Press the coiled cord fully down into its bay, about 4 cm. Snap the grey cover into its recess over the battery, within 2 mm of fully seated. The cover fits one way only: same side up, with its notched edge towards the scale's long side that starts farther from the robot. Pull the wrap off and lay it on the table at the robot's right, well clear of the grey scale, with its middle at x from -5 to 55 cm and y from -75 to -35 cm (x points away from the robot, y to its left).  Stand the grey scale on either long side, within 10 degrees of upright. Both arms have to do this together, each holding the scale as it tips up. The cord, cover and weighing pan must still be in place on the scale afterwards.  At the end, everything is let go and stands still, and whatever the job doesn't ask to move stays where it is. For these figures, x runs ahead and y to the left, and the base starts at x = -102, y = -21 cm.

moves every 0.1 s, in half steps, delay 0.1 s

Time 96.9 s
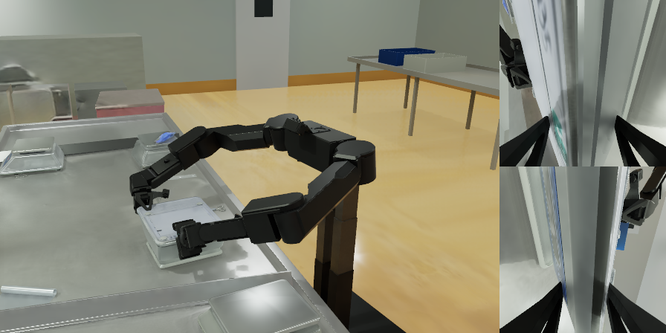C520 R408684633540535415516406469043e447630712 L443685589458551575524586455069e527624527

R505402480480498519490 L503448527496506519490
R514376483474496526490 L506430533494506527490
R532362488472492530490 L516420541492508530490
R541364489470492529490 L517416542491508532490
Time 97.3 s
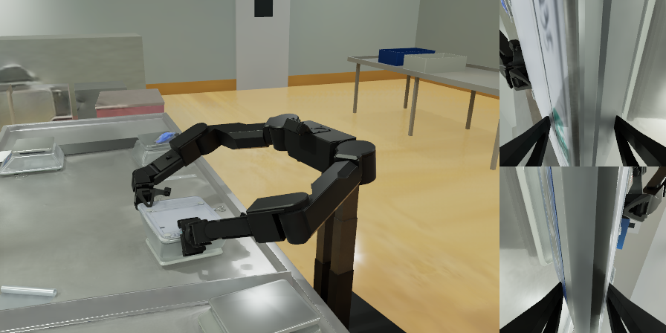C520 R410678633534536413526408472042e449627717 L447682591453551572517586451067e531623524

R554370490470490529490 L521416540490508533490
R563374487470488529490 L524416539489508535490
R568378490469488533490 L527418538489508540490
R573382493467488537490 L528422539487508543490
